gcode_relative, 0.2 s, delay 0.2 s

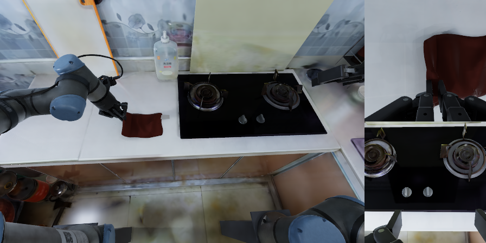R 379 -449 374, 48 0 -88, 0 -100 0, 88. L 482 225 75, 1 -25 -97, 4 -97 25, 9. Camera 69 -3 701, 52 -6 -85, -6 -100 3

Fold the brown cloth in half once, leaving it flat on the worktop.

T2 G91 G1 X1.5 Y-22.6 Z10.8 A10.3 B0.6 C0.1 S0.1
